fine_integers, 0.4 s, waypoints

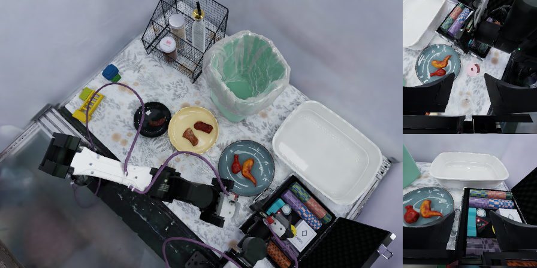R 327 -319 89, 98 -8 -16, -7 -99 11, 91. L 220 -170 163, 35 -78 -52, -91 -42 1, 76. Camera 188 -95 963, 18 16 -97, 66 -75 0
32679,-31922,8889,23000,277,19544,9140,21980,-17025,16329,19813,-12653,11090,7585

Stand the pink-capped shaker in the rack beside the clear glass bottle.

32696,-31917,8923,22989,275,19559,9138,21852,-18608,14954,19672,-12561,11281,7674
